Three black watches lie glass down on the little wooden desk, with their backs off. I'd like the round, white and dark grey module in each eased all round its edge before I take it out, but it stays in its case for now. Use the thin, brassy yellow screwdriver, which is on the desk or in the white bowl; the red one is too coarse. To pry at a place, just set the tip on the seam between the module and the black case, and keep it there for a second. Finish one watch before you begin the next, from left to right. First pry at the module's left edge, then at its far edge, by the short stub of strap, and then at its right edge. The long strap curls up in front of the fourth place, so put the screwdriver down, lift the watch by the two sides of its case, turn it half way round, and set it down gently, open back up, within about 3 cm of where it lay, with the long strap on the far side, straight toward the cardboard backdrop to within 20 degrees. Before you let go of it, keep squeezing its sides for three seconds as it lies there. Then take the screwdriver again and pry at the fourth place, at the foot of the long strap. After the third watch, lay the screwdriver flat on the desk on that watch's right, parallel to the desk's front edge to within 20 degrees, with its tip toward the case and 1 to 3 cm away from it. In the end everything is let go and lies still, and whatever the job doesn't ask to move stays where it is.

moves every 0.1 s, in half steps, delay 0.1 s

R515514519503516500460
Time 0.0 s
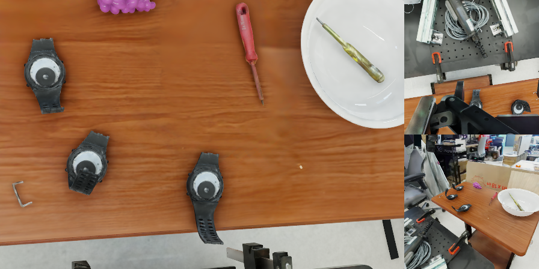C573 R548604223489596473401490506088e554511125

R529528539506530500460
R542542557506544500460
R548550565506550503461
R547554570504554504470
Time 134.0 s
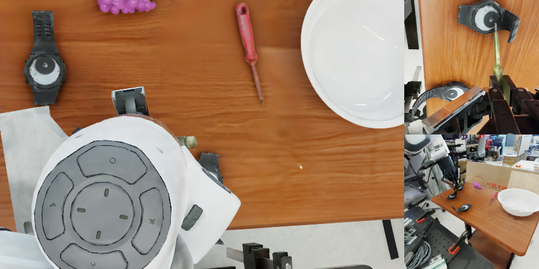C573 R526658267523595520480485597012e496534157

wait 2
R499498504
R500498511
R500500514
R500502517
R500506514
R499508510
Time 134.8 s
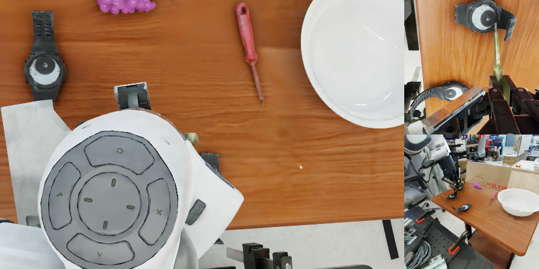C573 R526658268522596519481485597012e497534158

R497510506
R497510503
R497510503
R499510504
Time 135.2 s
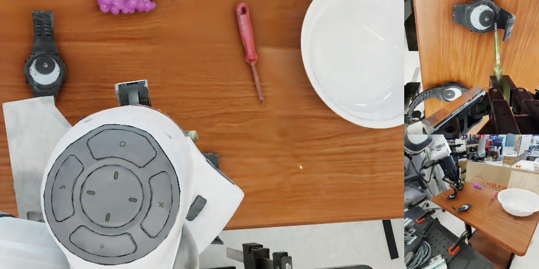C573 R527658268522596519481485597012e497534159

R499508504
R497508506
R497508506
R497508506
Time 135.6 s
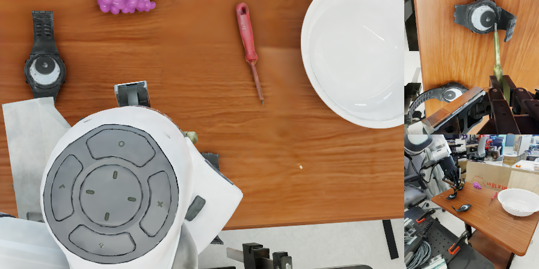C573 R526659268522596519481485597012e497534159

R500508506
R502506507
R503504506
R502504504
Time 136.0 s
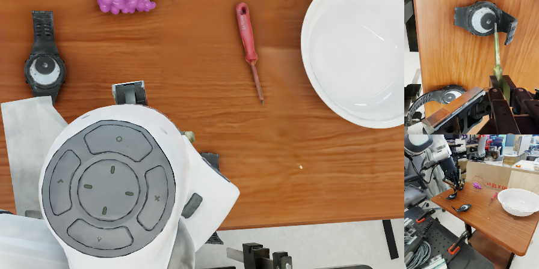C573 R526660268522596518481486597012e497534160

R502502504
R502502504
R502502504
R502504504
R502504504
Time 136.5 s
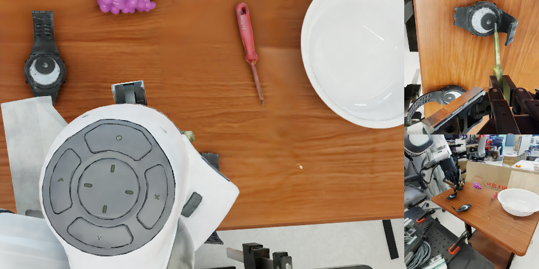C573 R526660268522596518481486597012e497534161

R502504504
R503504503
R501504501
R503504503
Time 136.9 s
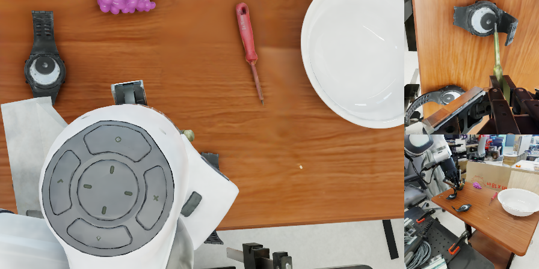C573 R526661269522596518480486597012e497534161

R503504503
R504504501
R506504503
R506504503
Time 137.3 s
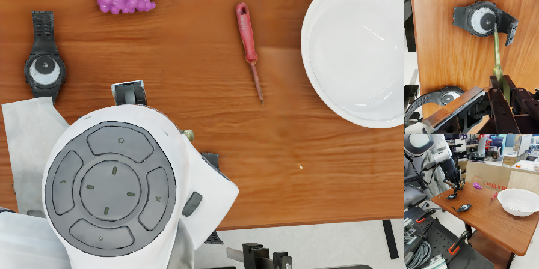C573 R526661269521596519480485597012e497534161

R506504503
R504504501
R504504501
R504504501
R504504501
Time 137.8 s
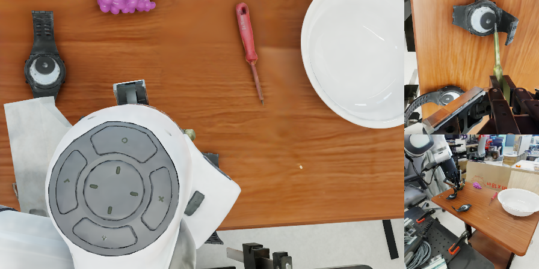C573 R527661269521596519480485597012e497535162

R504506501
R504506501
R503506500
R503504500
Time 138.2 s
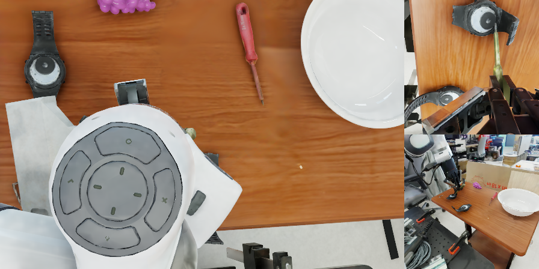C573 R527662269521596519480485597012e497535162

R501504499
hold
hold
hold
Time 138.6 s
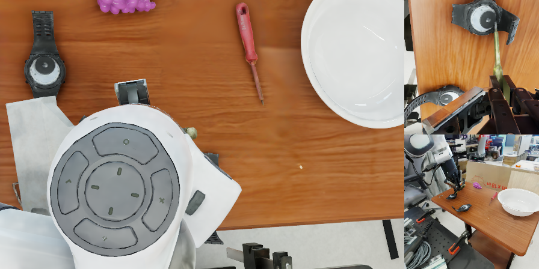C573 R527662269522596520480485597012e496535162

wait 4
R500492494
R500482489
R514468483
R529456475497502500490
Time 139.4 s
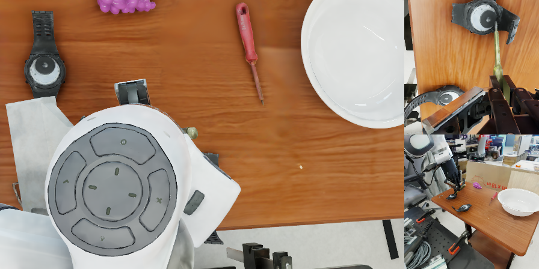C573 R527662269522596520480485597012e496535162

R556454468493506499490
R575460461490508499490
R577468460489508500490
R582478460486508500490
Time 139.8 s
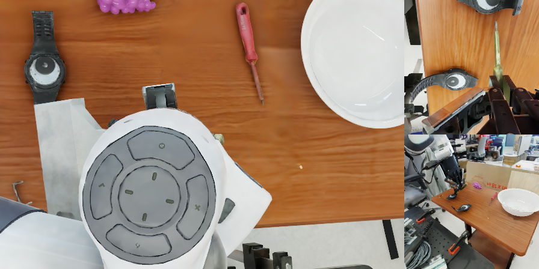C573 R535657267525595518483486598012e497534160

R581484458484508502490
R577488463484508502490
R570492467484508502490
R560494472487506502490
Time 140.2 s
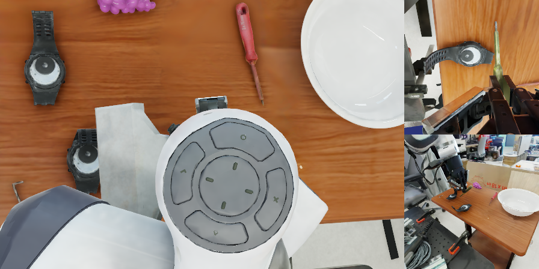C573 R548656263528595511489492599012e498533161

R549496475489504503490
R539496476490504502490
R531496479490502502490
R526494481492502503490
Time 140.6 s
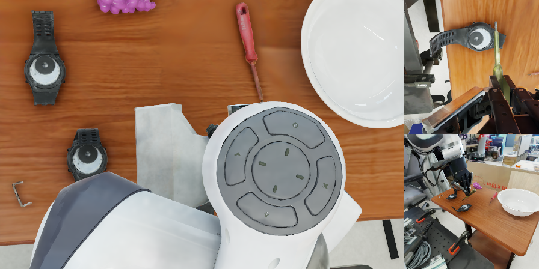C573 R555657261529596507492495600012e499533164

R517492485493500502490
R514496486493500502490
R510502484493500502490
R510506484493502502490
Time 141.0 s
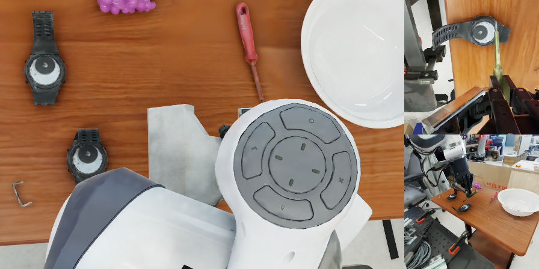C573 R558657260529596505494497600012e500533165

R511510483493502502490
R510506487494502500490
R507502490
R505496491
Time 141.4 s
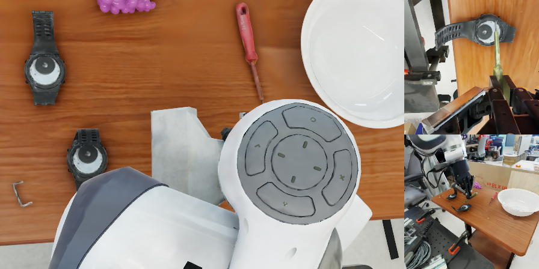C573 R558659259529596503495499600012e500534166

R504494493
R504494493
R504494493
R504494493
R503494494
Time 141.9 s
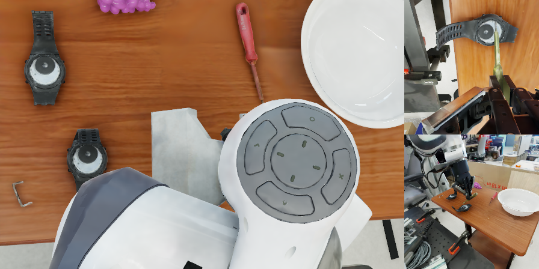C573 R559659258529596502494499600012e500534166

R501494496
R497496497
R496498499
R493500499
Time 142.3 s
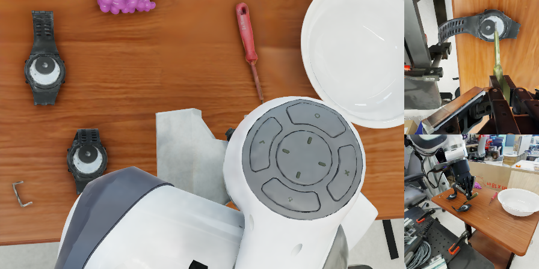C573 R560659258530596501494500600012e500533166

R493500499
R493500499
R496500499
hold
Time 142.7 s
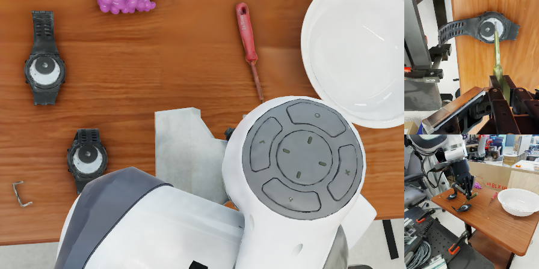C573 R559659258529596501495500600012e501533166

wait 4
R501502501
R501504501
R501504501
R503506503
R503506503
R503508503
R502508504
R502510504
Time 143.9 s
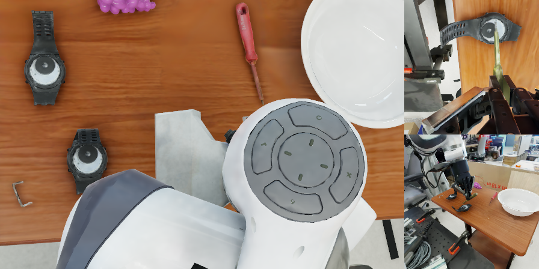C573 R559659257528596501495500600012e501533166

R502510504
R502510504
R502510504
R503512506
R503510506
R504508507
R503506508
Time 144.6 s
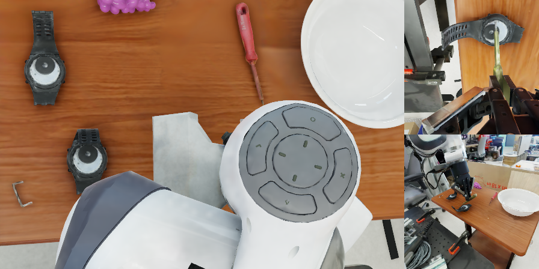C573 R559660257529596501495501600012e501533167

R502506507
R500504508
R500504508
R500504508
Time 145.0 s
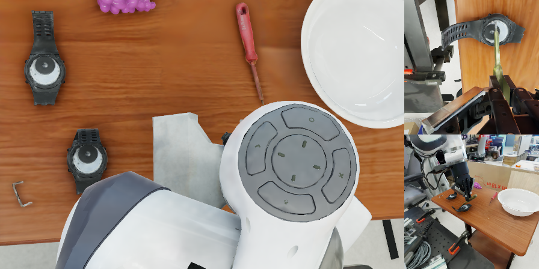C573 R559660257529596500495501600012e501533167

R502506510
R502506507
R500504506
R499502507
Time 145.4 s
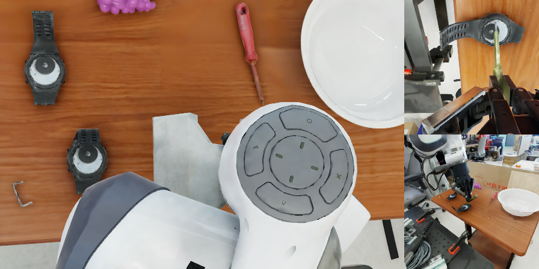C573 R559661257529596501495501600012e501533168

R499502507
R500504506
R500504506
R503504506
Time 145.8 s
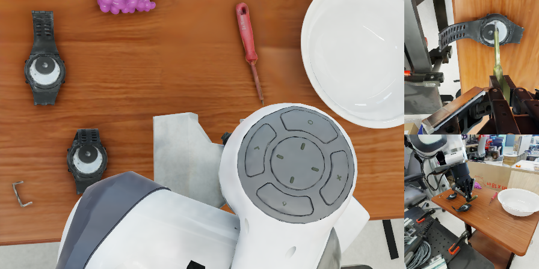C573 R559661257529596501495500600012e501533168

R503504506
R504504504
R503504503
R503504503
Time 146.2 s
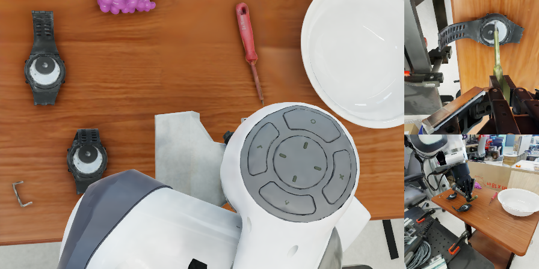C573 R560662258528596501496500600012e501533168

R503506503
R503506503
R503504503
R503504503
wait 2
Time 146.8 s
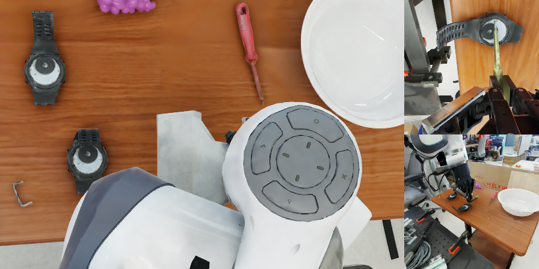C573 R560662258528596502495500600012e501533169

hold
hold
hold
hold
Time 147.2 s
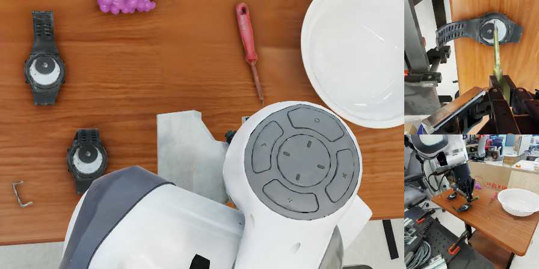C573 R560662258528596502495500600012e501534169

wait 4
R500486500
R500474500
R507468507
R514464511
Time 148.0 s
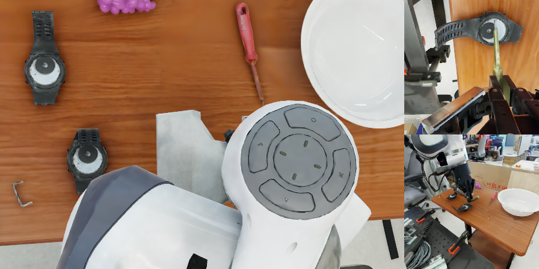C573 R560662259529596502495499600012e501534169

R523472516
R529480519
R526486514
R523490511
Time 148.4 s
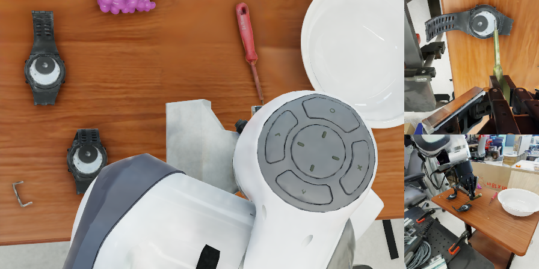C573 R562660261529596504495498600012e501534170

R516496507494498500490
R509498503494498500490
R506498500
R504496498
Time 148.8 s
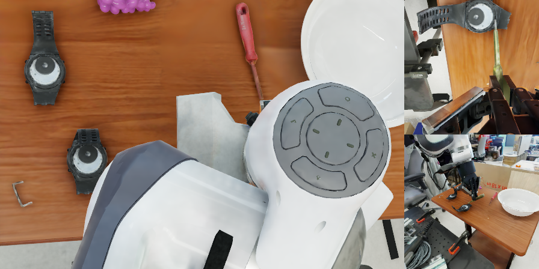C573 R564660263529596503495498600012e502534172

R504496498
R504494501
R504494501
R504494501
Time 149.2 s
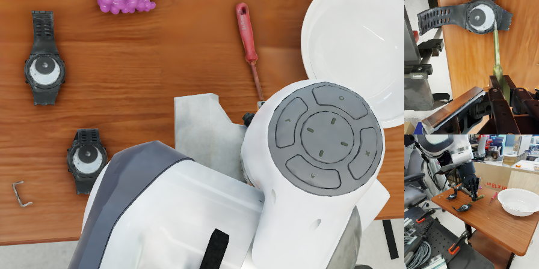C573 R564661262529596503495499600012e502535172

R506494500
R506494500
R504494501
R504494501
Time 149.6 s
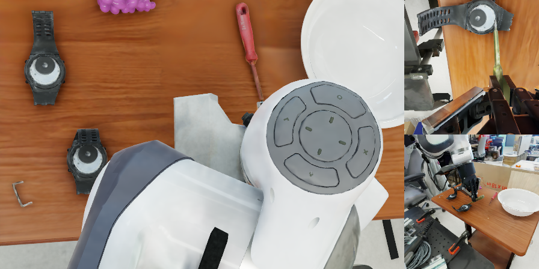C573 R564662262529596502495499600012e502535173

R506494503
R506494503
R506494503
R504494504
